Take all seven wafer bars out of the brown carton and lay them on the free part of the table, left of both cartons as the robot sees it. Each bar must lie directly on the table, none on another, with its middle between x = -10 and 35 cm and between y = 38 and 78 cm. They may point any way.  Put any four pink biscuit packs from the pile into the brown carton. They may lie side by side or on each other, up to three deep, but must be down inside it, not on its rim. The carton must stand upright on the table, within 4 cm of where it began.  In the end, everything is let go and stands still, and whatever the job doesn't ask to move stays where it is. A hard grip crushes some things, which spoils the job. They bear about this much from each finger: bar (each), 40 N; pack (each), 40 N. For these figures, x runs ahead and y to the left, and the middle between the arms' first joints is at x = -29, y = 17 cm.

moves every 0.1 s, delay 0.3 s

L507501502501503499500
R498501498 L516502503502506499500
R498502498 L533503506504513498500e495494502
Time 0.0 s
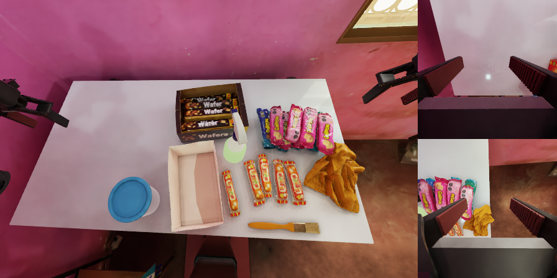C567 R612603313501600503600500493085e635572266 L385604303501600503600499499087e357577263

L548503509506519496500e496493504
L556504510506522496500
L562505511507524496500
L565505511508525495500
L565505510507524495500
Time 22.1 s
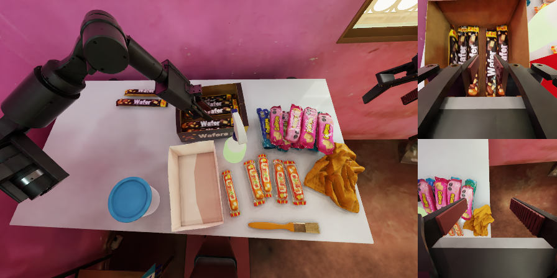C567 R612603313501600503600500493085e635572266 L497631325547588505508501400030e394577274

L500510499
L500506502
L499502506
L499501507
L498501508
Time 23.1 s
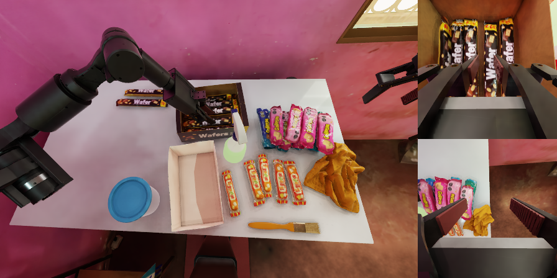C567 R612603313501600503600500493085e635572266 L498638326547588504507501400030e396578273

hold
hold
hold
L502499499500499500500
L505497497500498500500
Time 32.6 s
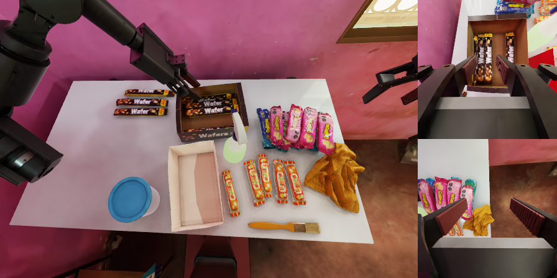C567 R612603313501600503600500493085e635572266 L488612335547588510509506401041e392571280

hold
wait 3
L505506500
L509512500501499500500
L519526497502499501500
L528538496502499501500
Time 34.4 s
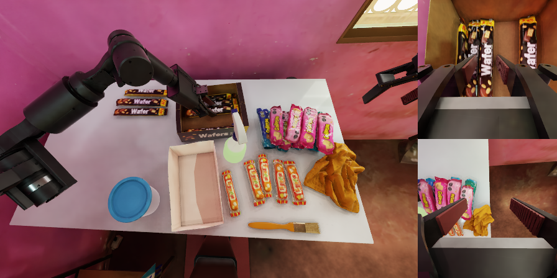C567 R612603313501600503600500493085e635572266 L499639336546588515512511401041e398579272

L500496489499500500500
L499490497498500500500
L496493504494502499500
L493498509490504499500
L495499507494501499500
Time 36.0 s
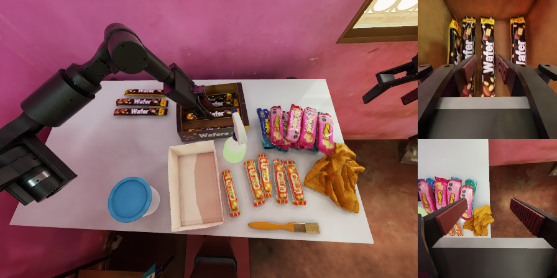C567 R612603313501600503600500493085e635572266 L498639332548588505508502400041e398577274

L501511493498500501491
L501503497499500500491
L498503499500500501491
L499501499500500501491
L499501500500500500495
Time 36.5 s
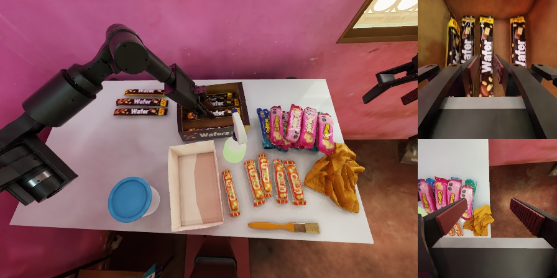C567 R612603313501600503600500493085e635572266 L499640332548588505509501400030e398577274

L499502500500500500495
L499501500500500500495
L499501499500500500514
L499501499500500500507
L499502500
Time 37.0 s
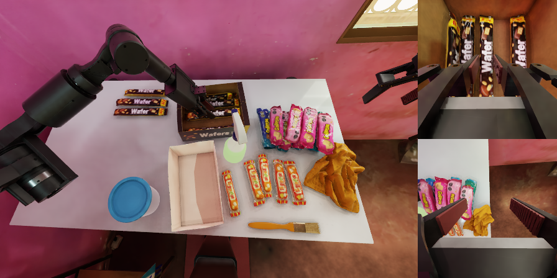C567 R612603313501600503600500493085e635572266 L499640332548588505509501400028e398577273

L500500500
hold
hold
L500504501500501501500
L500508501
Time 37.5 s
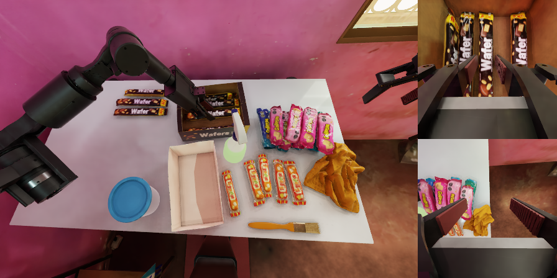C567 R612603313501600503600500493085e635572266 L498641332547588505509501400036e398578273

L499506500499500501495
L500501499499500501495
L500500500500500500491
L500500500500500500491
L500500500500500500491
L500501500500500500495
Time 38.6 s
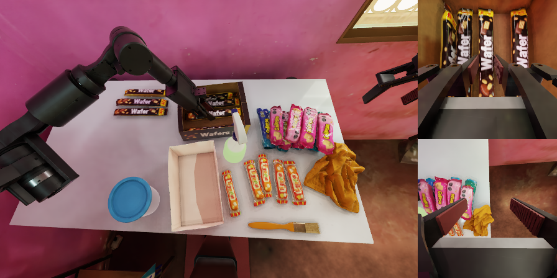C567 R612603313501600503600500493085e635572266 L498642332547588504508500400030e399577274

L499493500
L499485500
L500477499500497500500
L502471499500494500500
L503481497501483501500
L505492496500471501500
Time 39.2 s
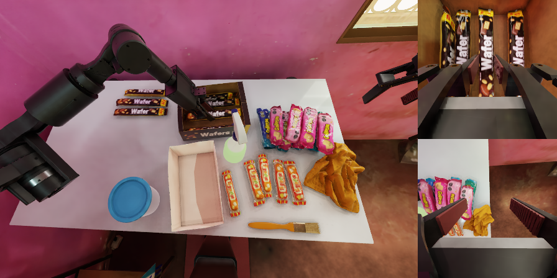C567 R612603313501600503600500493085e635572266 L498640331546589504509499400030e399577273

L505498492500468502500
L506498490501468502500
L506488493494479511500
L506478495485490518500e558444542
L493463499488500514500e532446542
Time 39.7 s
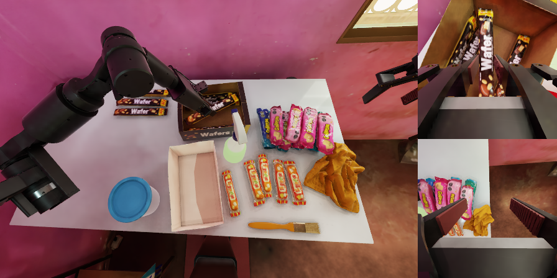C567 R612603313501600503600500493085e635572266 L498632331537590524555500416030e403579271

L475458501494508509500
L459463500498510503500
L451466498500513498500
L442480497502515495500
L438493498503515494500
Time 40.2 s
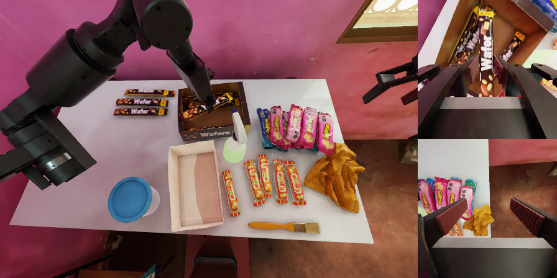C567 R612603313501600503600500493085e635572266 L493619327515598511559501419030e415565280

L434501497502516493500
L433503497501516492500e427512481
L433504497501515492500
L433504497502515493500
L437508497502514493500
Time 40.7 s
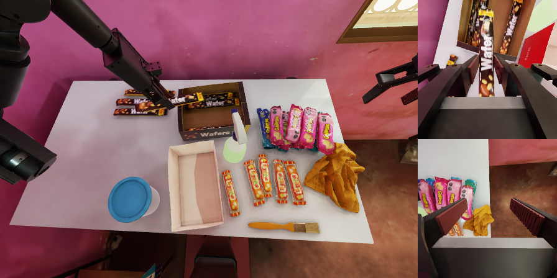C567 R612603313501600503600500493085e635572266 L462612326527596507530499405030e387570279

L442512498501513493500
L456525498500509494500
L470537498500505495500
L486547498500502496500
L496552498
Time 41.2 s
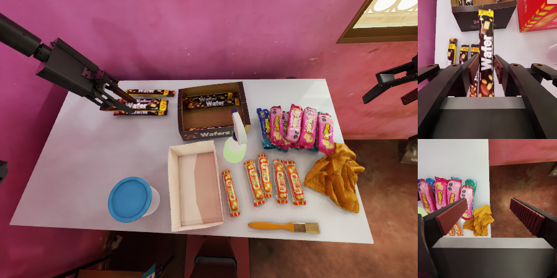C567 R612603313501600503600500493085e635572266 L431617326541591501500501400030e358573267

L500541498
L501527498499500499500
L501518499
L501514500
L500507500499499500514
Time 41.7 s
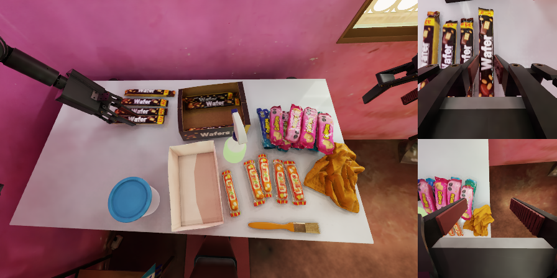C567 R612603313501600503600500493085e635572266 L425638326545589499496501400030e353579256

L500501500500499500512
L501500500500500500509
hold
hold
hold
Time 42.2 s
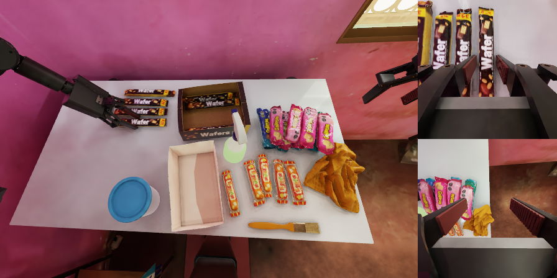C567 R612603313501600503600500493085e635572266 L424643326546589499497500400041e354580255

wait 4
L500492500
L500485500
L507473499500500501500
L513463497499500503500
L532463493498501506500
L547467490497500509500
L554468488497501511500
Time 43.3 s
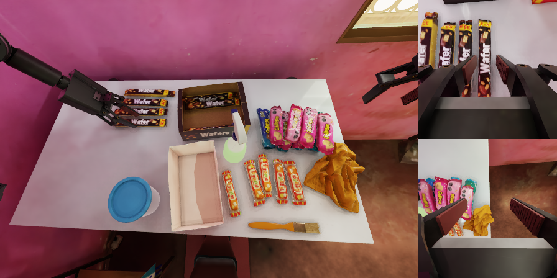C567 R612603313501600503600500493085e635572266 L427636325545589498498498400041e356578258

L554468488496501511500
L556471490496501510500
L557475492496501511500
L560481496496501511500
L562485500496501510500
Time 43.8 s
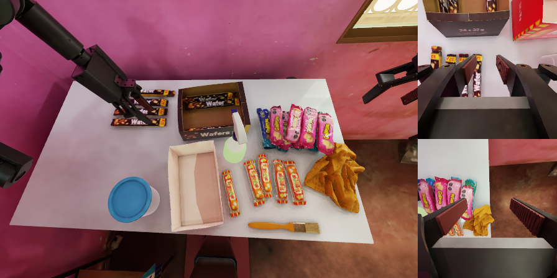C567 R612603313501600503600500493085e635572266 L450619318528596492502491400041e376571276

L563491503496500511496
L564495505496500511500
L550505504497500508495
L535513502498499506500
L517517500499499503500
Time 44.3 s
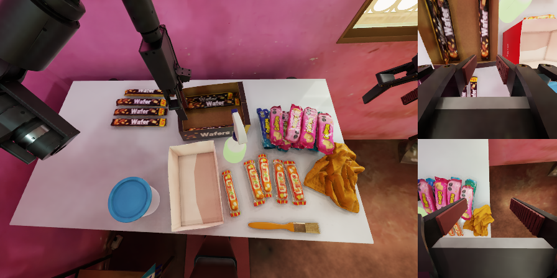C567 R612603313501600503600500493085e635572266 L481612316508598484505483402039e412555288

L505516499
L500510500
L499504500
hold
hold
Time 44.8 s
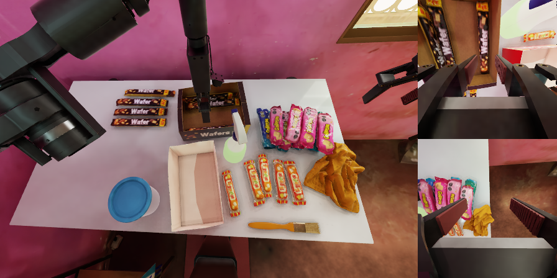C567 R612603313501600503600500493085e635572266 L494618316501598481507481402036e431545286

L503505501
L506510502499500499500
L512522506
L518532507499500498500
L516533503
L511531499499499499500
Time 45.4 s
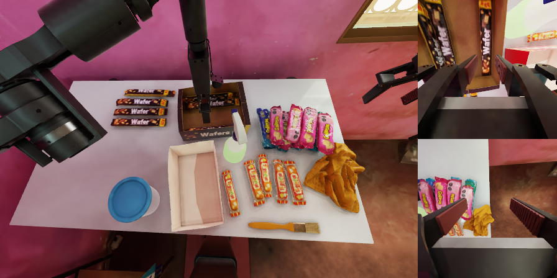C567 R612603313501600503600500493085e635572266 L495623318502598481507481402036e433545285

L506523496
L502516494
L501508496
L500503498
hold
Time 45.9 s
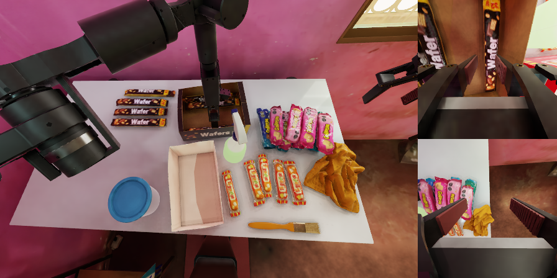C567 R612603313501600503600500493085e635572266 L501637318504598479507479402036e442543280

hold
L502502499
L503504497
L502508497
L501509500
L500506503
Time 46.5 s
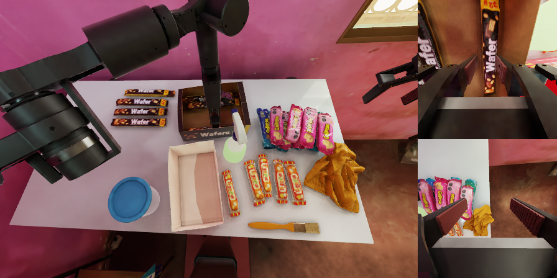C567 R612603313501600503600500493085e635572266 L502639317504598479507479402036e442544279

L500501506
L499500510502500500500e504494499
L499500514505500500500
L498500517508500500500
L498500519510500501500e477516507
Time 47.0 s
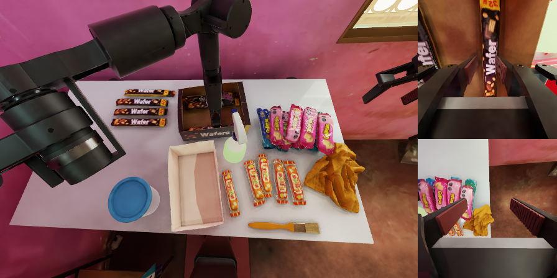C567 R612603313501600503600500493085e635572266 L502641318504598479506479402037e445542278

L497501518509500501500e482509506
L495501517509500501500
L496495509505500501500
L500500500500500500500
L500500500500500500500
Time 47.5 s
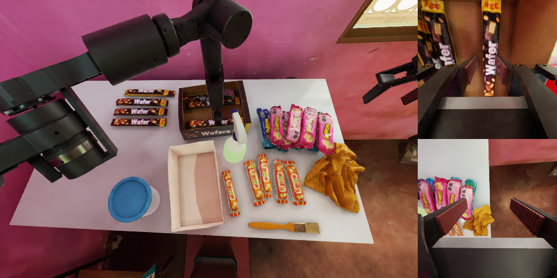C567 R612603313501600503600500493085e635572266 L503640325504600493507492401037e439547280

L500498503
L499500502
hold
hold
L499496499500500499505
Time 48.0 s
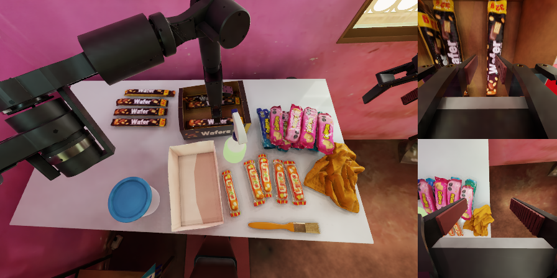C567 R612603313501600503600500493085e635572266 L502639328504600496508496400037e437548281

L499493499500500498505
L499495496499502488500
L495498494499503479500
L490501493499502475500
L490501493499502475500
L491501495499501482500e449526488
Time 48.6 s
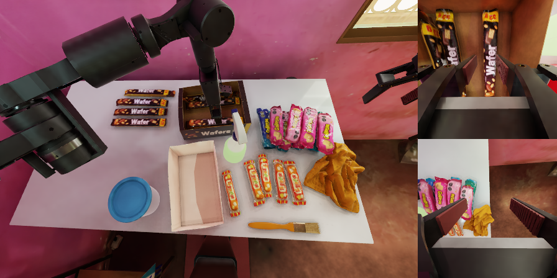C567 R612603313501600503600500493085e635572266 L504637326516599495504494400040e427554283

L494502496499500489500e469514491
L497501499499500495500
hold
hold
hold
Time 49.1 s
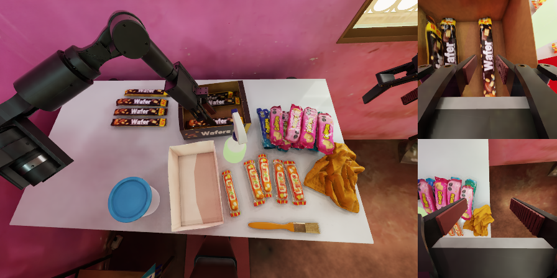C567 R612603313501600503600500493085e635572266 L499637324546588492499491400040e398570280

hold
L501504500
L503508499
L502512499
L501513499
L500508500500499500495
L500502500500500500495
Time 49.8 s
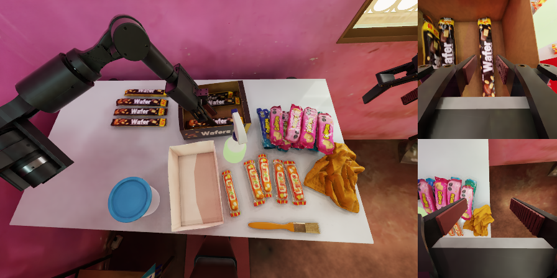C567 R612603313501600503600500493085e635572266 L500638324547588492499491400040e398571279

L500500500500500500491
L500500500500500500491
L500500499500500500491
L500500500500500501491
L500500500500500500495
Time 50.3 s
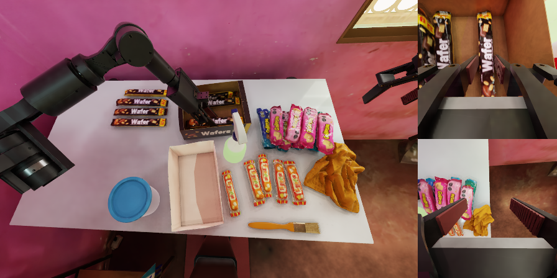C567 R612603313501600503600500493085e635572266 L500641324547588492500491400032e398572279

L500500499500500500495
L500500500500500500495
L500500500500500500506
hold
hold
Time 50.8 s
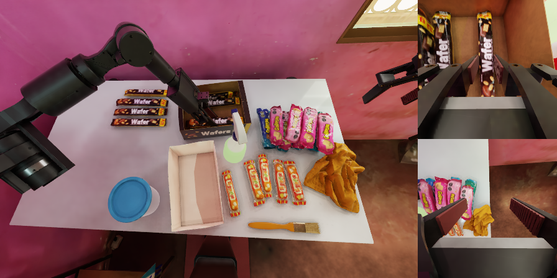C567 R612603313501600503600500493085e635572266 L500641324547588492499491400030e398572279

L500493500
L500487500
L500479501500498500500
L500473502500495500500
L501481508500484501500
L502492512500473502500
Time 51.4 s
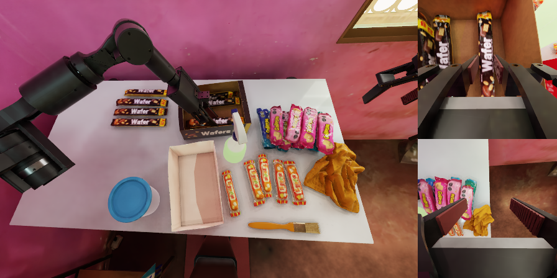C567 R612603313501600503600500493085e635572266 L501638323547588491500490400030e398572279

L502497512501470502500
L502498512501470501500
L503493509497476506500
L503488507493481511500
L498475505490492514500
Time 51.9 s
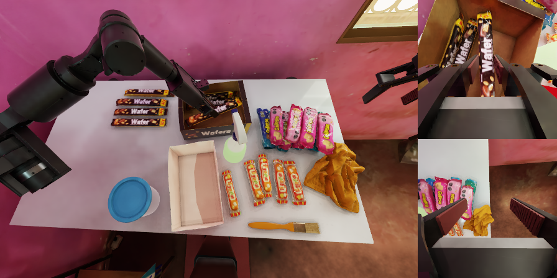C567 R612603313501600503600500493085e635572266 L501631329544589511544490411030e399572278

L492467501487502516500
L475462499493507509500
L460460497500512501500
L448473494502513497500
L445483491502514496500
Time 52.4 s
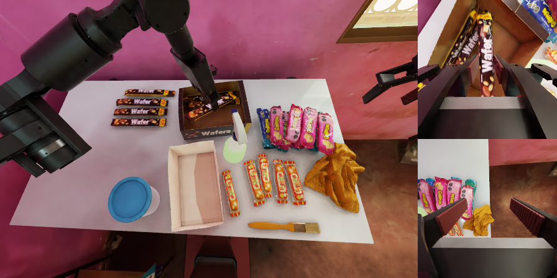C567 R612603313501600503600500493085e635572266 L498621330521598504561490421030e414560285

L441494487503515495500
L440501484504515494500
L438505482504515494500
L438505483504515494500
L438505483504515494500
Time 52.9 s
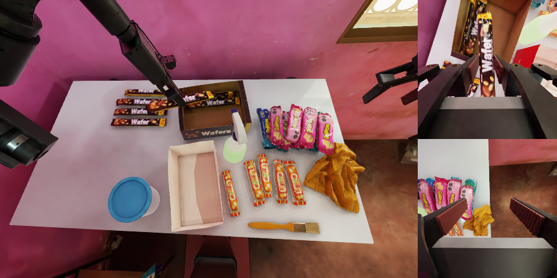C567 R612603313501600503600500493085e635572266 L472610326528596501535491407030e390563285

L438504482504514494500
L444509483503513494500
L449515485503512495500
L463529489502507496500
L476540492502504497500e485516463
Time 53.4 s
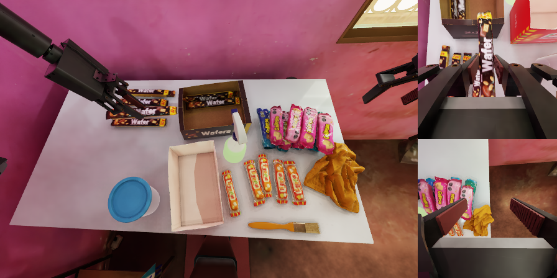C567 R612603313501600503600500493085e635572266 L440613317539592498504496400030e359570270

L488547495501502497500e497519468
L497550497
L500539497
L500527498500499499500
L500518499
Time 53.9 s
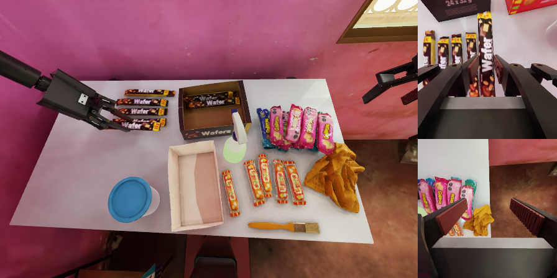C567 R612603313501600503600500493085e635572266 L426630315545589498491502400030e346575253

L500514499
L500507499500500500514
L500502499500500500512
L500500500500500500509
hold
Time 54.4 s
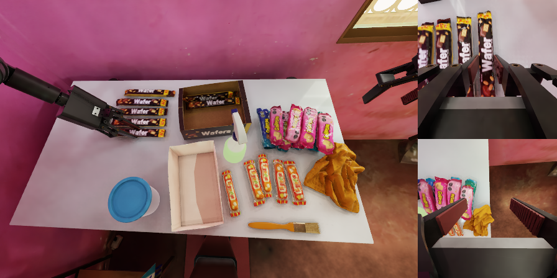C567 R612603313501600503600500493085e635572266 L426642314546589498492502400031e347579248

hold
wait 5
L500493500
L500485500
L506472506
L512461512501499500500
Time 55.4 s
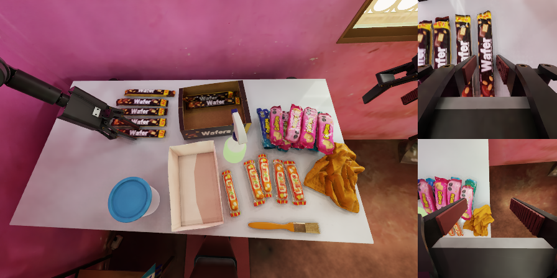C567 R612603313501600503600500493085e635572266 L426642314546589498492501400041e347579248

L526461525502497500500
L538466535502497500500
L543467538502497500500
L544466538502497500500
L546469535502497500500
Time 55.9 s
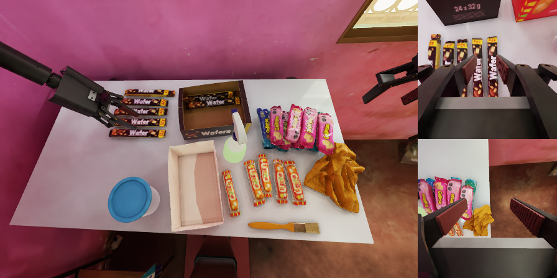C567 R612603313501600503600500493085e635572266 L434626320546589500496502400041e352576258

L548472532502497499500
L553479525502497499500
L557485519501496500500
L562492512501497500500
L565495508502497500500
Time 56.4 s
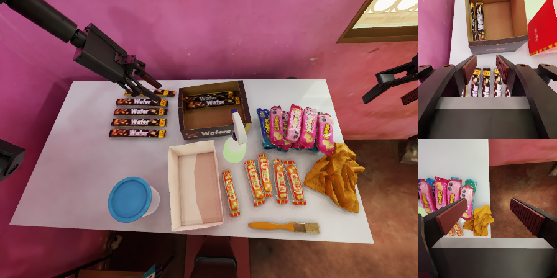C567 R612603313501600503600500493085e635572266 L458612337546589505503504400041e372569277

L552506504
L538515502501499500500
L519519500
L506518499
L500511499
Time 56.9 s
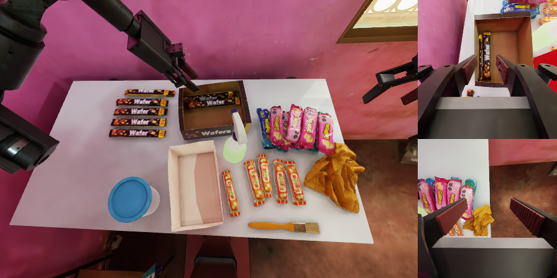C567 R612603313501600503600500493085e635572266 L488610342546588510509506401041e392565284

L499503500
hold
hold
L505506500501499500500
L509513499503499500500
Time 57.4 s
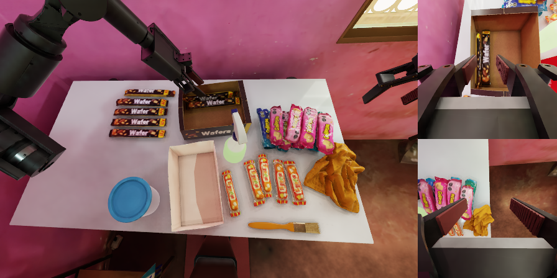C567 R612603313501600503600500493085e635572266 L490616342546588510510506401041e395568282

L518527497506498500500
L527539495507496501500
L523541496505497501500
L515537499504499501500
L506528500
L501519500
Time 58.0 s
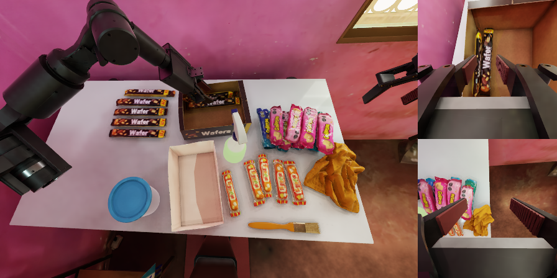C567 R612603313501600503600500493085e635572266 L498628342545587520515515402041e397574277

L500513500
L500510500
L500505497
L500502493
L501501490
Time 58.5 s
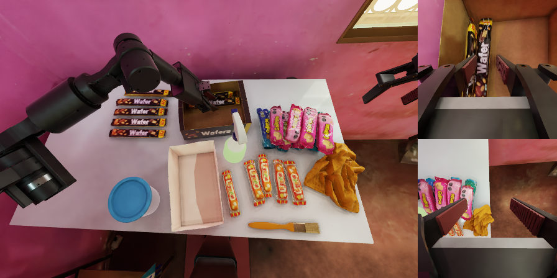C567 R612603313501600503600500493085e635572266 L501639342544587523516518403041e398578273

L501501488
L501501487
L501501485
L501501485
L501501487
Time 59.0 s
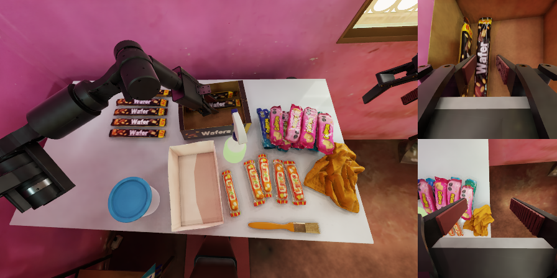C567 R612603313501600503600500493085e635572266 L501640339544586524516519403041e398579271

L501496493
L500491497
L496493507493503499500
L493496515487506498500
L494496517488503498500
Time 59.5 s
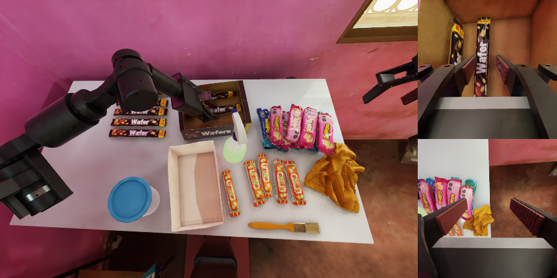C567 R612603313501600503600500493085e635572266 L501640333544587523516518403041e397580270

L496496514491502499500
L498498507495502499500
L500498503
hold
hold
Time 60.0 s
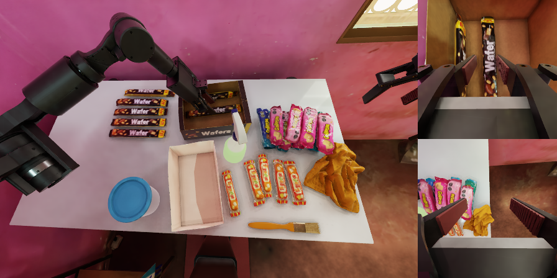C567 R612603313501600503600500493085e635572266 L499638338546589505508501400041e401573278

hold
L500500495500498500500
L500500490500496500500
L500505493
L500511498
L500511499
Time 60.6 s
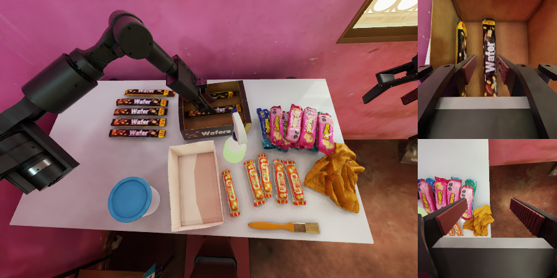C567 R612603313501600503600500493085e635572266 L499638337547588505511500401041e401572278

L500511499
L500506500500500500495
L500502500500500500495
L500500500500500500491
L500500500500500500491
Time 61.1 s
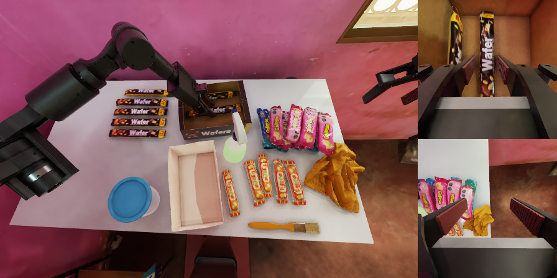C567 R612603313501600503600500493085e635572266 L499642336547588505512500401041e400575276

L500500500500500500491
L500500500500500500491
L500500500500500500495
L500500500500500500495
L500500500500500500495
